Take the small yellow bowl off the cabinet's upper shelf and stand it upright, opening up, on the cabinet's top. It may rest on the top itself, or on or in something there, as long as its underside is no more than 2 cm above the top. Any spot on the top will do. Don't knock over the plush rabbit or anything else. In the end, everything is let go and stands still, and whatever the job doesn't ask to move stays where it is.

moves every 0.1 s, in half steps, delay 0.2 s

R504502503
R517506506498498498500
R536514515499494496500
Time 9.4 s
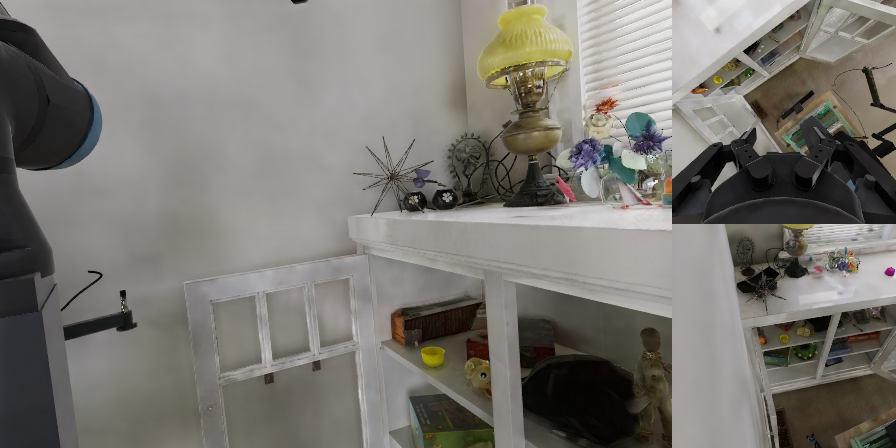C504 R492442369501600502480502402085

R557522524497490493500
R574532537497488493500
R586544549495486491500
R596556564495484491500
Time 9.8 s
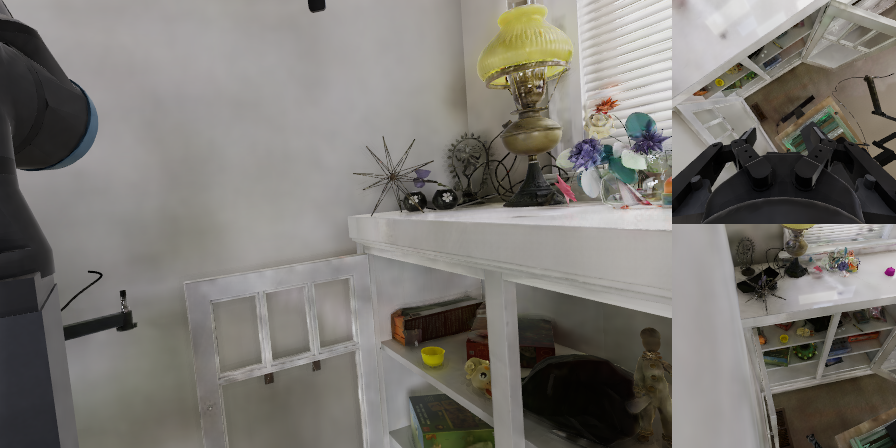C504 R499445372504600501484501401085

R602568577495480489500
R604582594496480487500
R598598607496478485500
R590612620494478483500
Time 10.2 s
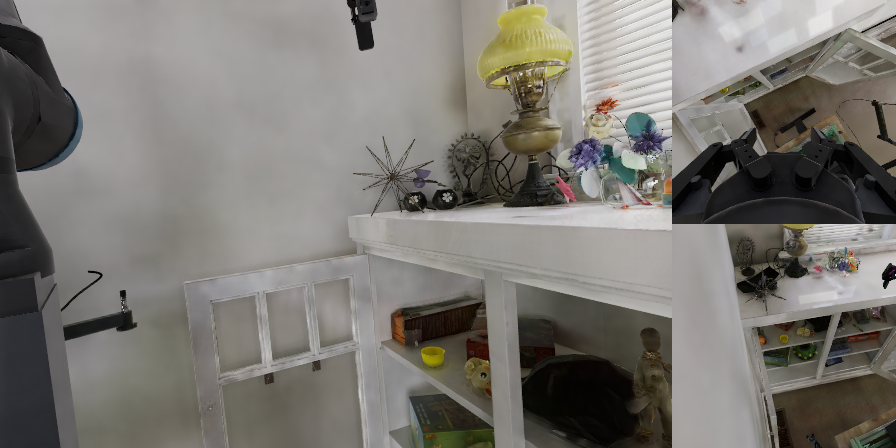C504 R517455384511599499495499400085

R578626630494476483500
R565640641496476483500
R546652648498476484500
R523660649499476482500
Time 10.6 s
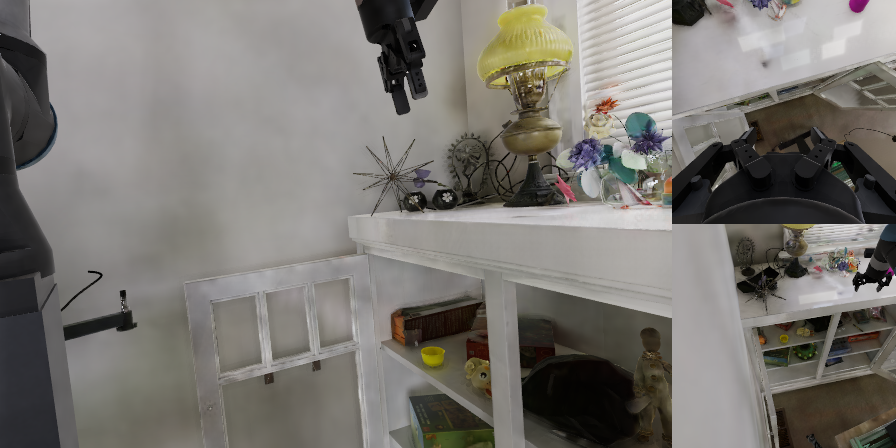C504 R534476407522598498509496401085

R501668646499476482500
R480672639501476482500
R464672628500476484500
R445668615502478484500
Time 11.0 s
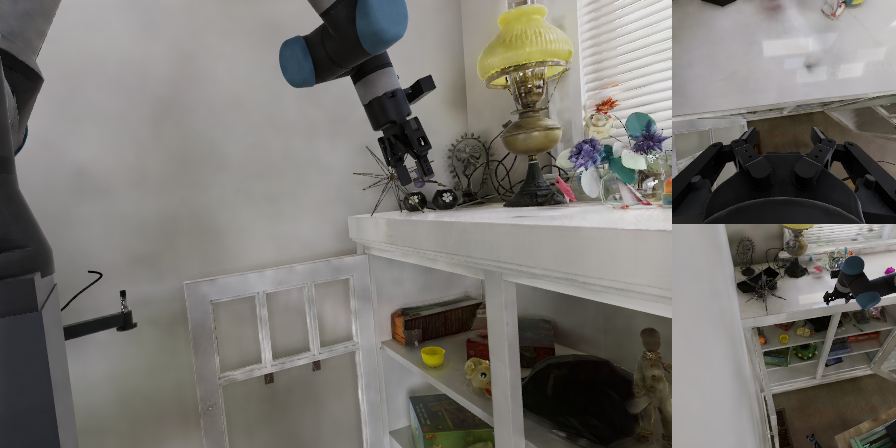C504 R538504434534594502524494403085

R431664601502480486500
R421656586502480486500
R417644569502482486500
R416630553502484488500
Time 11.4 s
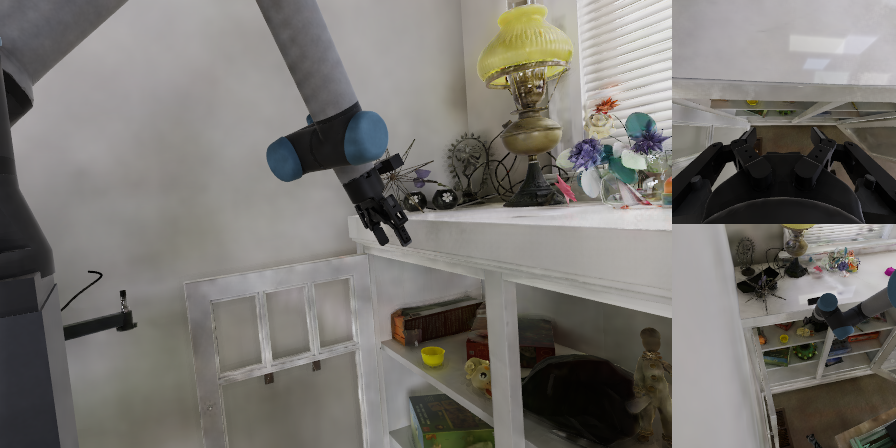C504 R529534455542590509536492407085

R418614539503486490500
R426598526503488492500
R439578516503490494500
R454558510501494496500
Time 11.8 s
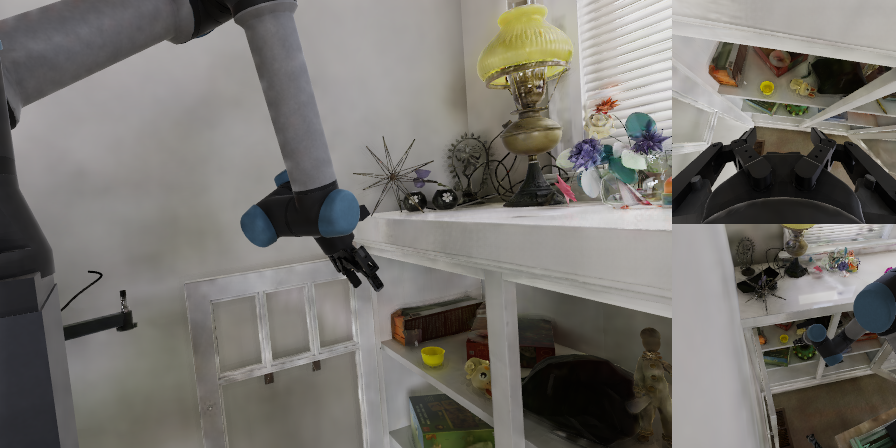C504 R514557465548586516545491411085

R471536504
R484520500
R492508497
R496504497
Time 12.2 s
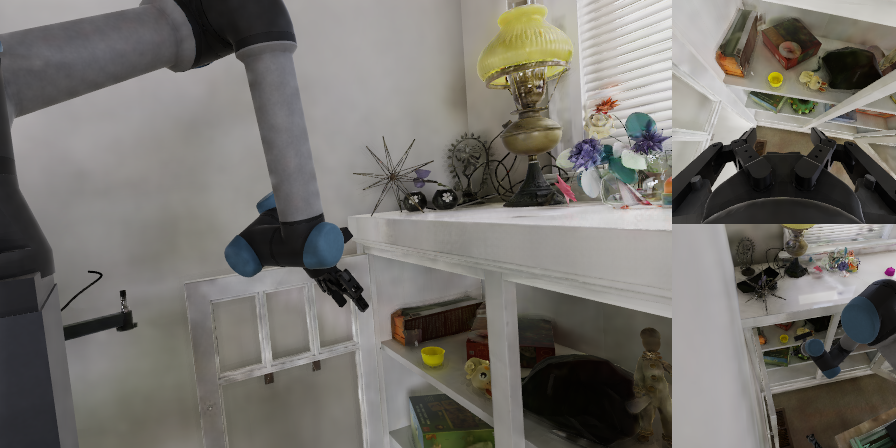C504 R507566467550585519548491413085

R496504497
R496504497
R496504497
R498504498
R498504498
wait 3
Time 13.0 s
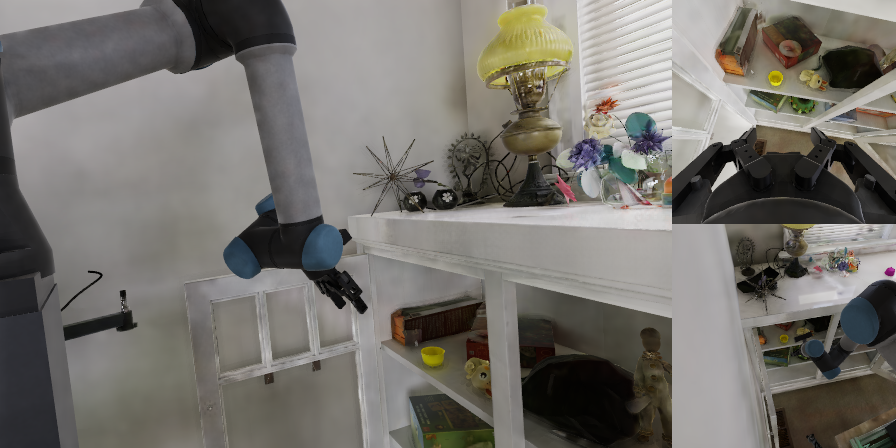C504 R506566467550585518548491413085

R505506505500498498500
R525518522505498497500
R552538546507500493500
R577556568511500492500
R594572578514500488500
R604580577516500486500
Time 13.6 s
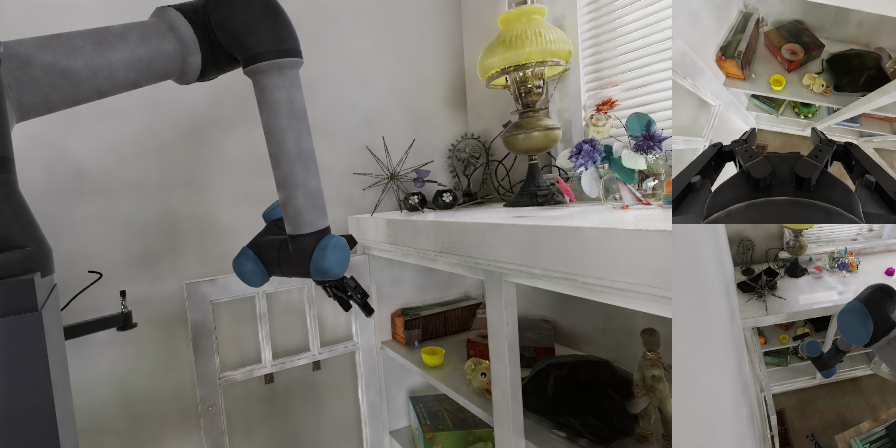C504 R512571472552583521548492413085

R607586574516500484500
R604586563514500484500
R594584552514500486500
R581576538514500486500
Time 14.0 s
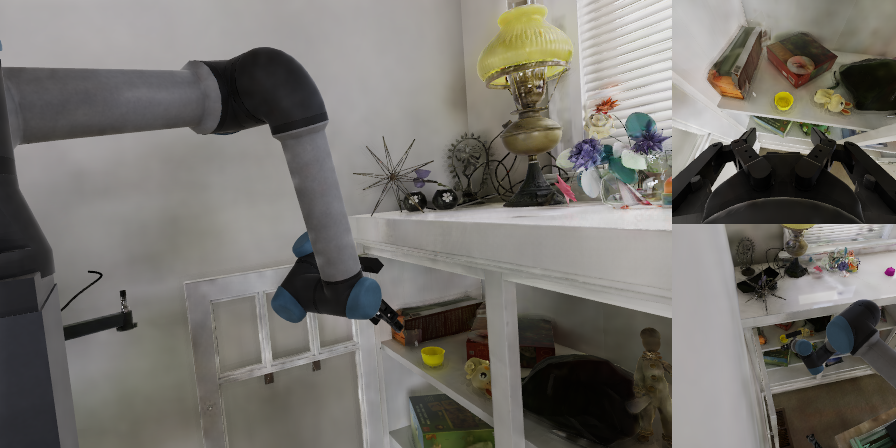C504 R530586486559576529548496412085

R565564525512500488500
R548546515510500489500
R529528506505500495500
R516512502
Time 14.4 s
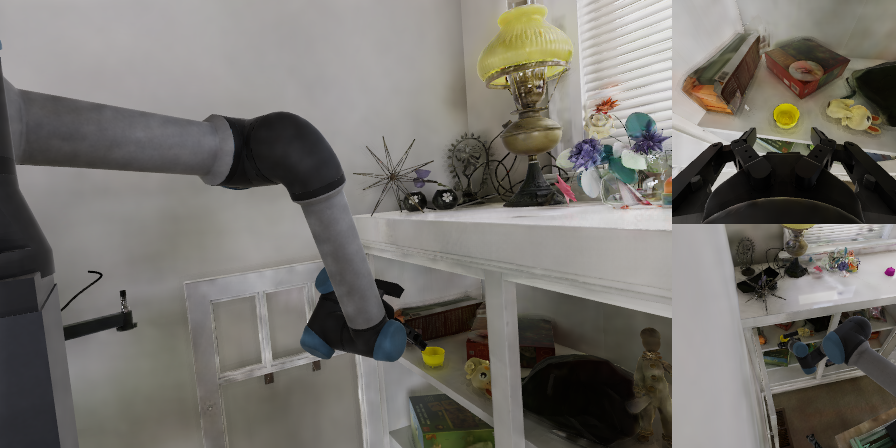C504 R544599493565568535548499412085

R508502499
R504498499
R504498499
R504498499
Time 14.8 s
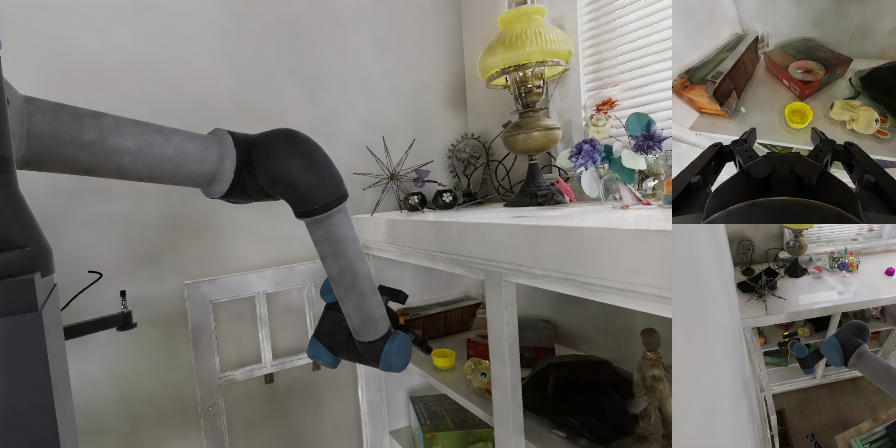C504 R546602494566566536548500412085

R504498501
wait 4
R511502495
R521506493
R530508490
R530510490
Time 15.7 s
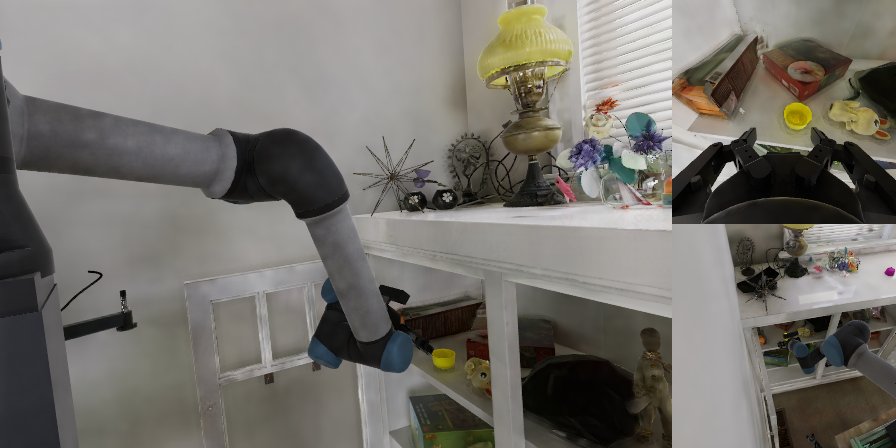C504 R547602494566566536548500412085

R530510490
R529512492
R529514494500500498500
R527516496
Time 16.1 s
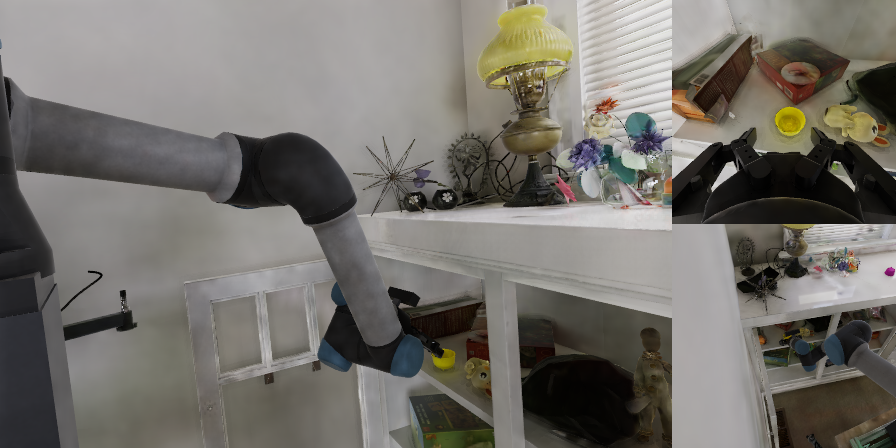C504 R553603492566566536548500412085

R524518501
R521520505
R513514506
R511514506
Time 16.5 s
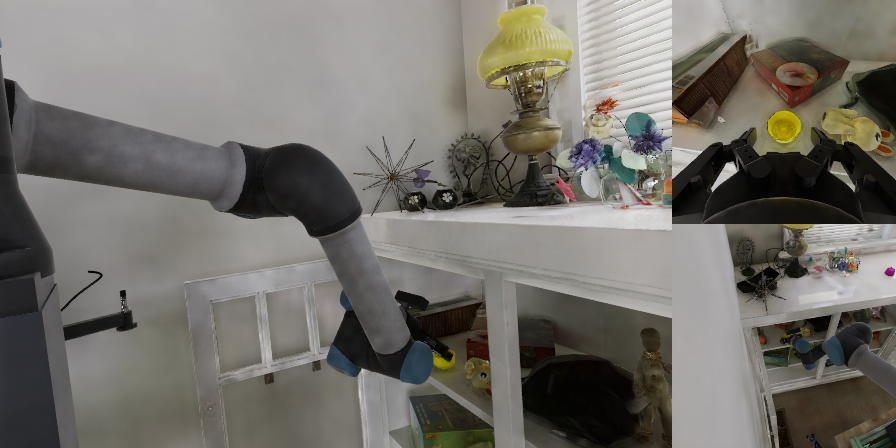C504 R558606492567565536548500412085

R511514506
R513516506
R511514506
R511512506
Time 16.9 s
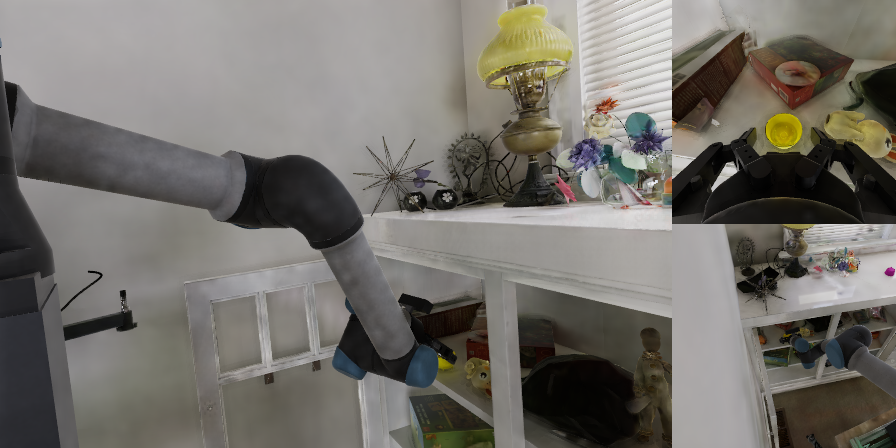C504 R560608493567565536548500412085

R508510503
R506508501
R504508503
R504506503500500500460
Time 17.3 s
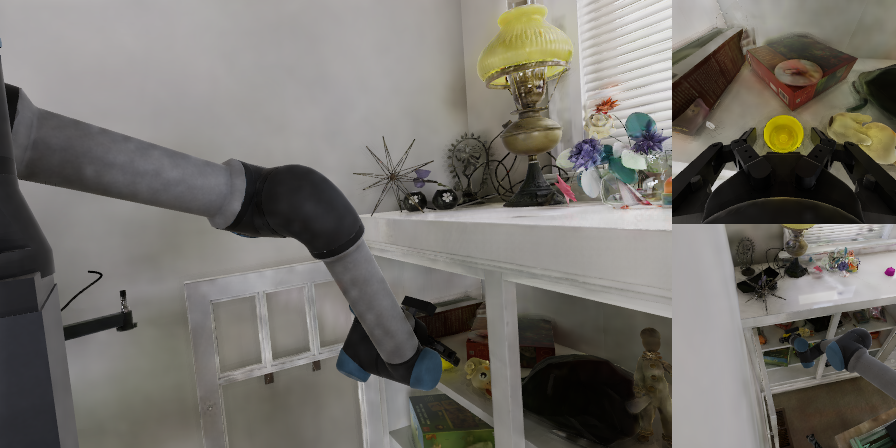C504 R562610494567565536548500412085

R502504500500500500460
R500502500500500500460
R500502500500500500460
R500502500500500500460
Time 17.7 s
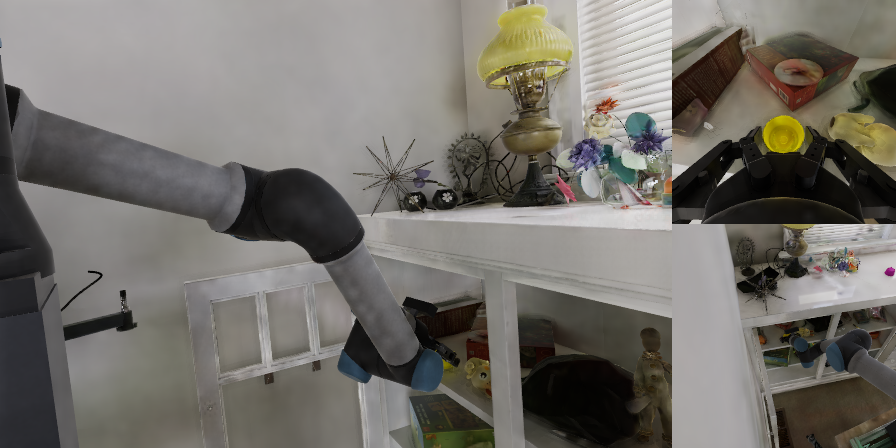C504 R563610494567565536548500412062

R498502500500500502460
R494492497500500502460
R491480495
R489470494
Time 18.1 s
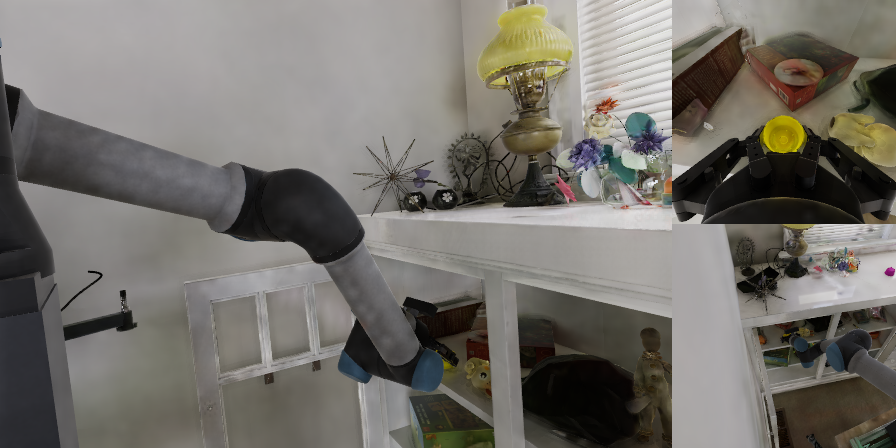C504 R563610494567565536548500412055

R490464497
R494472501
R499480504
R503488507
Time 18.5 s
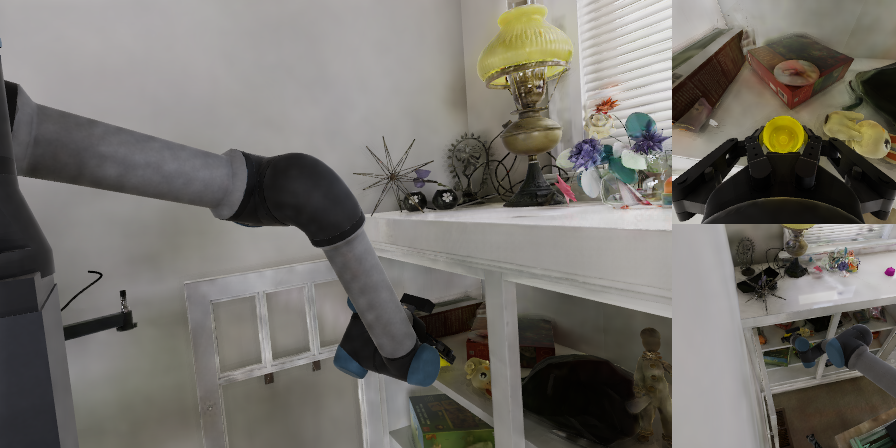C504 R560607492566566536548500412054

R503490507
R503490507
R501492504
R501494504
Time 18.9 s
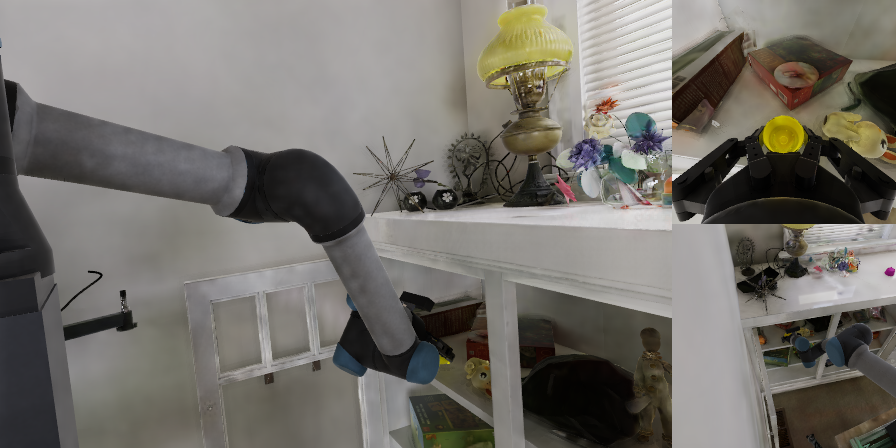C504 R560606492566566536548500412054

R500496502
hold
hold
hold
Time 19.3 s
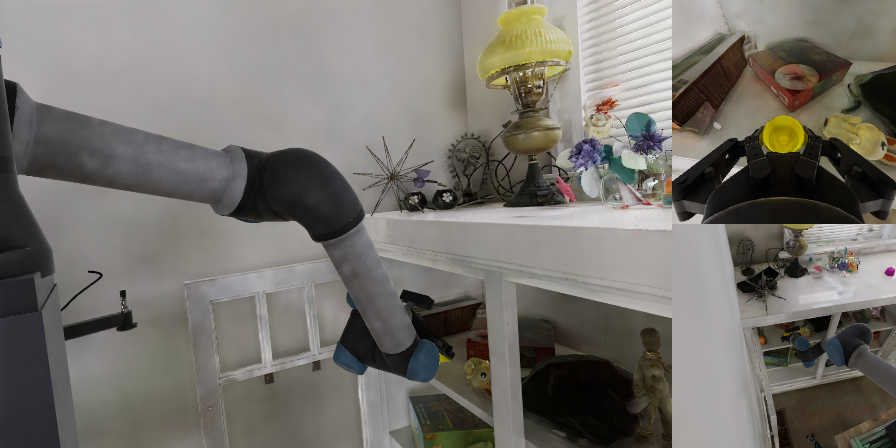C504 R560606493566566536548500412054

hold
R498496500
R488488498
R473476494
R455462490
R442450484
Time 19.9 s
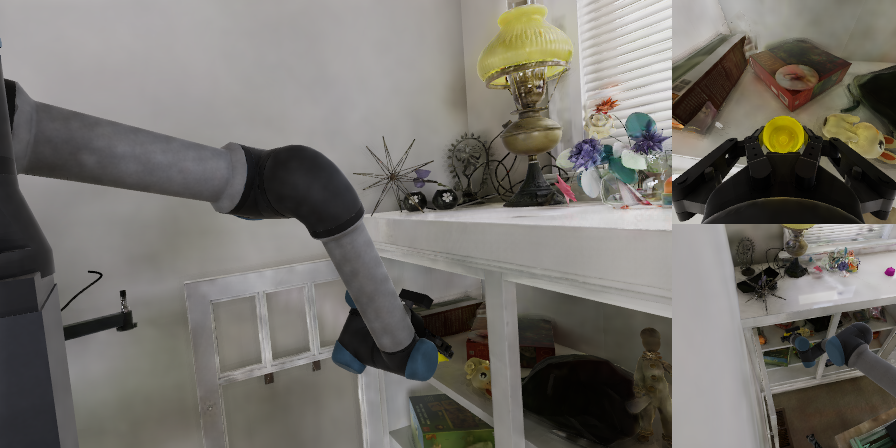C504 R559604493566566536548500412054

R430438478
R419428470
R411420461
R406414452
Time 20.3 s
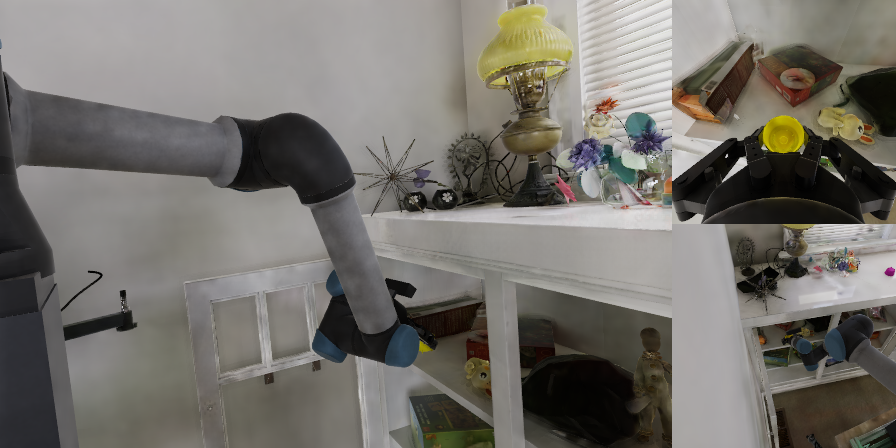C504 R548595489566566536548500412054

R403410446
R403410442
R407414442
R417422444
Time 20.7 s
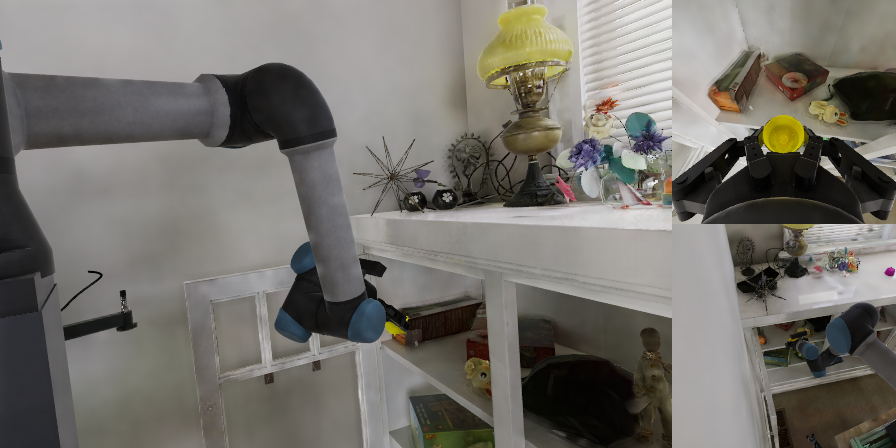C504 R531579480566566536548500412054

R430434450
R447448458
R467468475
R486486488
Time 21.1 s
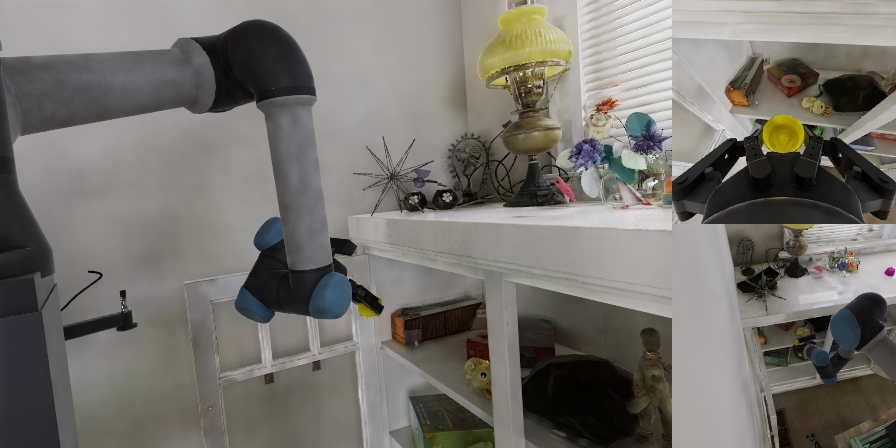C504 R516566470566566536548500412054

R496498497
hold
hold
hold
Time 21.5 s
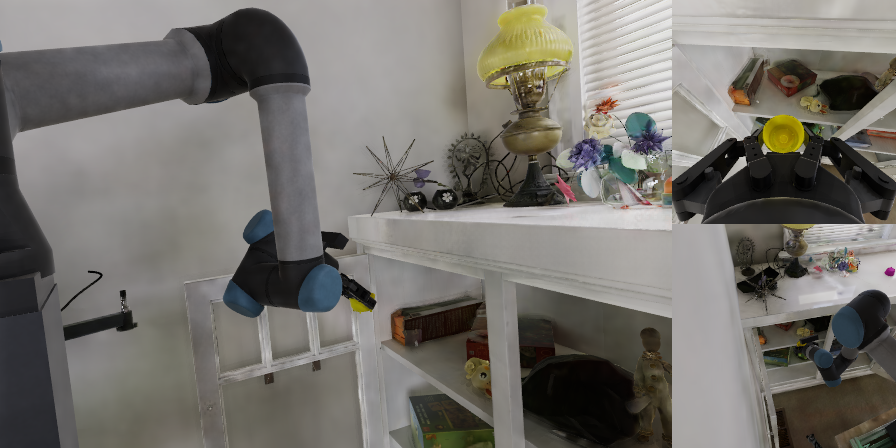C504 R513563468566566536548500412054

R506486501
R523448505
R543394508
R560346504
R565314495
R561300480
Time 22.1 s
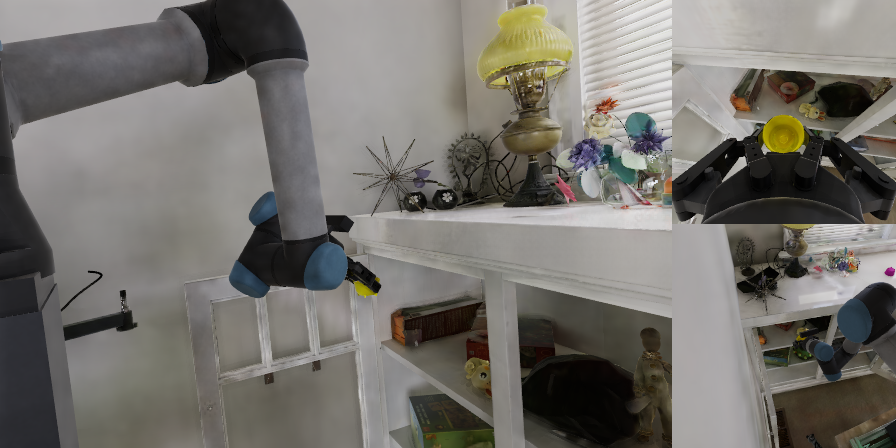C504 R518551469566566536548500412054

R549304469
R536326461
R523364463
R512414471
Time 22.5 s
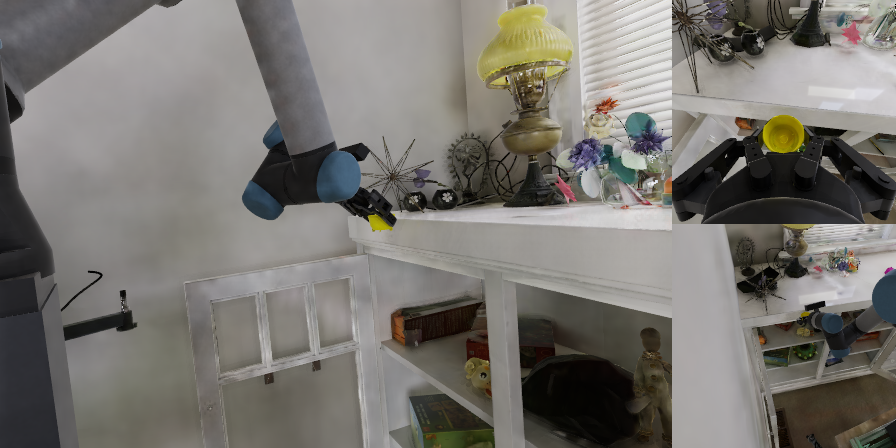C504 R528515466566566536548500412054

R504464486
R503494494
R502504498
R502504498
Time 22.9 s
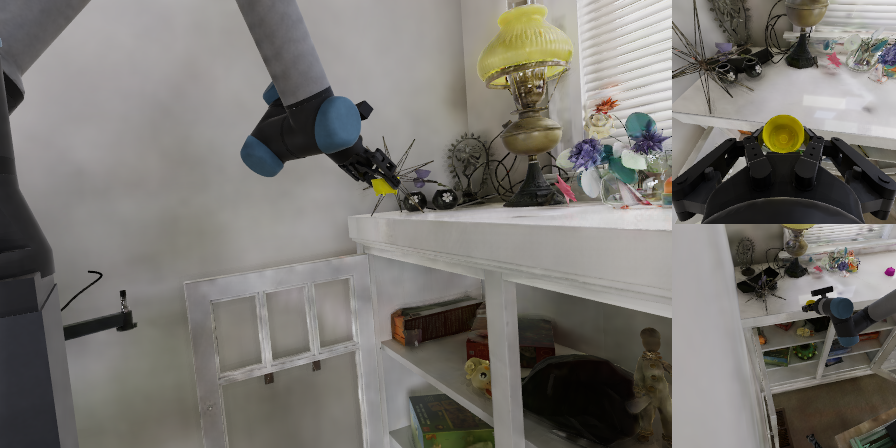C504 R530500462567565536548500412054

R500504498
R500504498
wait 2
R543514508
R634540521
R717564523
R701562510
R607536499
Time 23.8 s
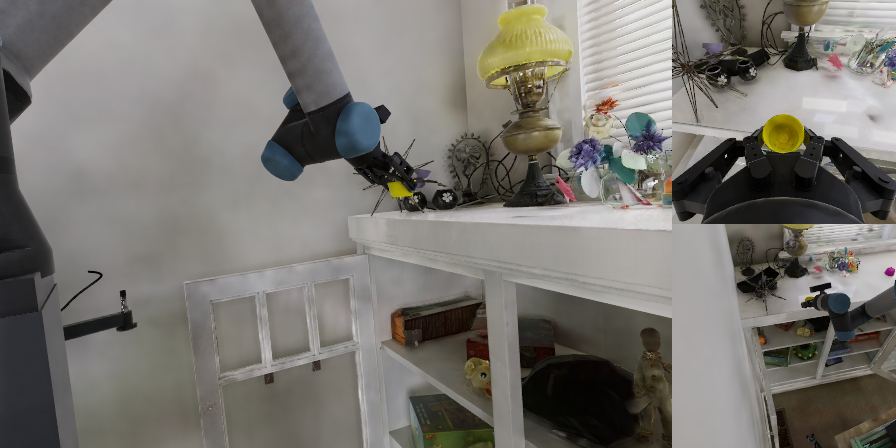C504 R544504464566565536548500412054

R529512498
hold
hold
hold
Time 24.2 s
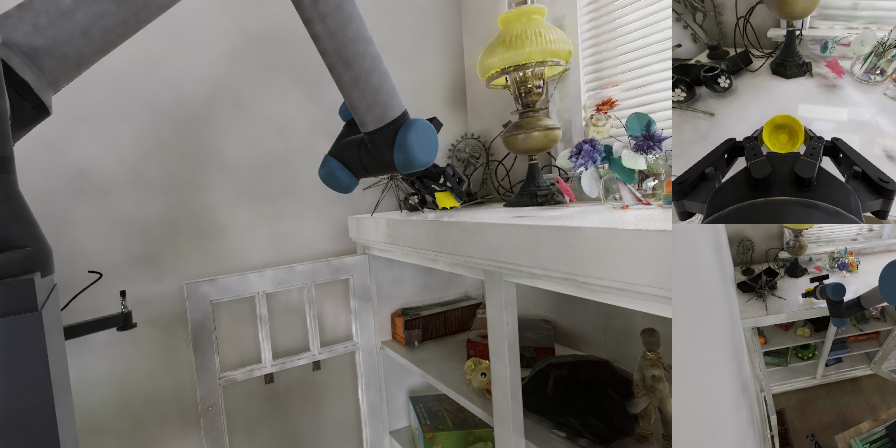C504 R564510465566566536548500412054

R500514500
R500524500
R500524500
R500516500
R500510500
R500508500
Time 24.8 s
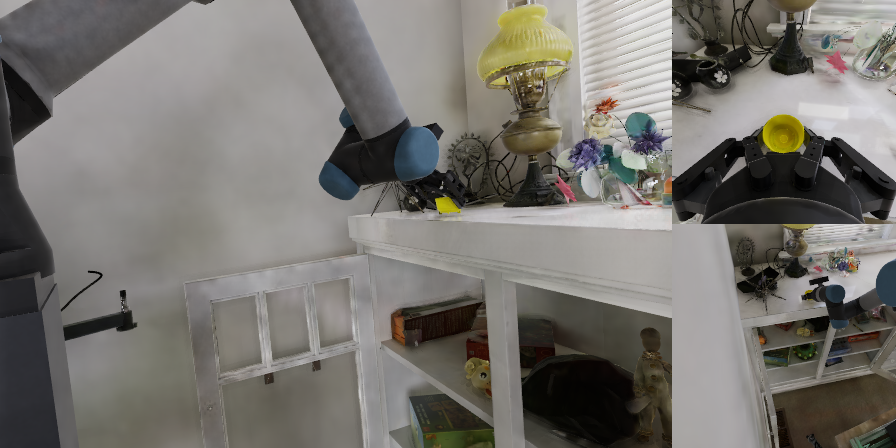C504 R564513465566566536548500412054

R500502500500500500531
R500502500500500500531
R498498500500500500531
R496492499500500500524
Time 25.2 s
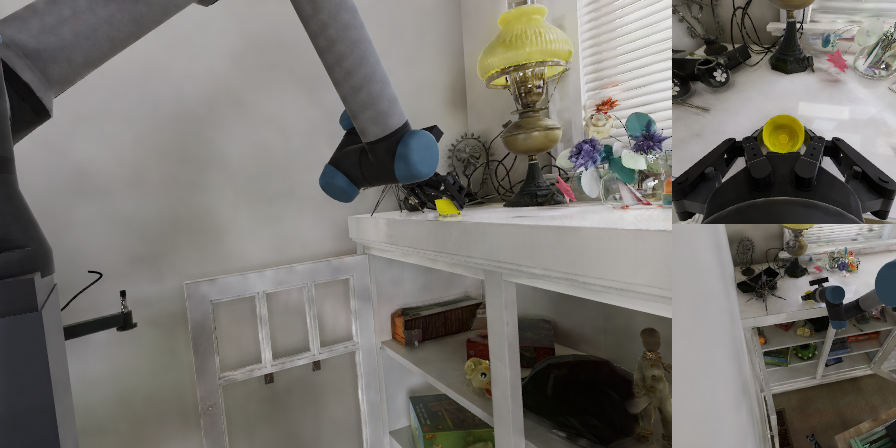C504 R564514465566566536548500412057

R491484495500500500511
R485476492
R481472491
R483470494
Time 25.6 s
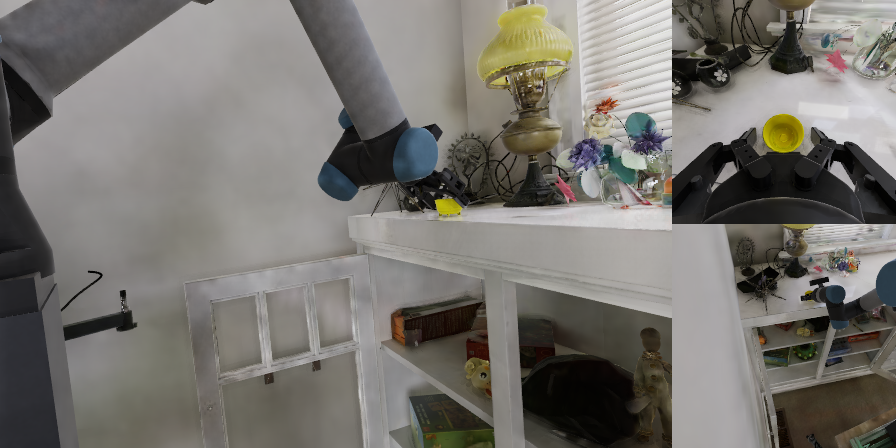C504 R563513464566566536548500412085

R483470494
R481470493
R481470493
R481470493
